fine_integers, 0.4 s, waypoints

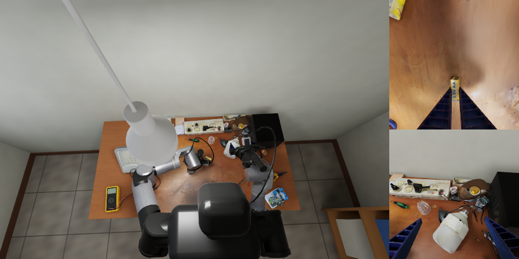R 442 -215 235, 82 13 -56, 15 -99 -1, 103. L 346 89 27, 1 0 -100, -100 -2 -1, 14. Camera 61 51 1336, 40 0 -92, -4 -100 -2
44235,-21452,23546,-27054,-1991,-14288,10340,34604,8863,2707,-22382,22006,-86,1363

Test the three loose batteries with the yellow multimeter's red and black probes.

44235,-21452,23546,-27054,-1991,-14288,10340,34510,8708,1803,-21859,22556,-57,0
